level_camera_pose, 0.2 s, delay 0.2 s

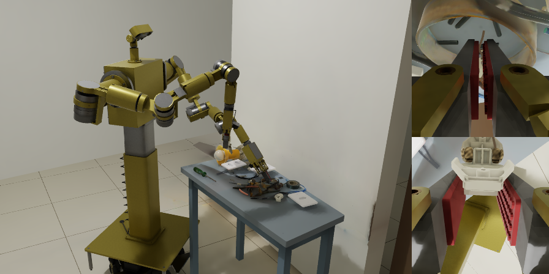R 91 626 1628, -4 96 26, -13 26 -96, 23. L 311 848 1704, 50 76 -42, 48 16 86, 3. Camera 873, 0 34 94, 100 0 0
R523656657496596526487526404023 L578712676550576458548516586003

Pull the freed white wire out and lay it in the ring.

R523656657496596526487526404000 L578712676550576458548516586021
